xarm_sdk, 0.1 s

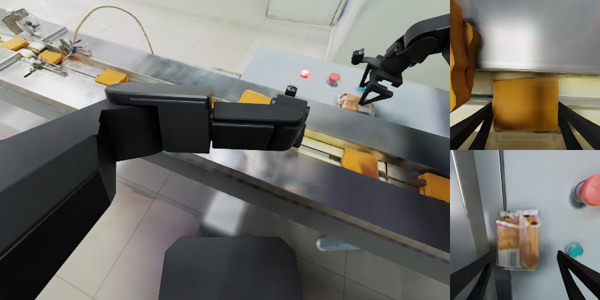R 664 -413 56, 4 13 -99, 92 -39 -1, 85. L 526 -122 20, 31 -12 -94, -36 -93 0, 81. Base. Camera 220 26 458, 51 0 -86, 0 -100 0
right.set_servo_cartesian([664.0, -412.9, 56.5, -179.4, -7.8, 67.0])
right.set_gripper_position(726)
left.set_servo_cartesian([526.4, -122.1, 20.5, 180.0, -19.5, -21.0])
left.set_gripper_position(685)
base.move(0.0, 0.0, 0.0)

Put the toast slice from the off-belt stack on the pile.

right.set_servo_cartesian([663.9, -412.8, 56.4, -179.4, -7.8, 66.9])
right.set_gripper_position(743)
left.set_servo_cartesian([525.6, -125.8, 25.1, 180.0, -19.5, -20.7])
left.set_gripper_position(660)
base.move(0.0, -0.1, 0.0)
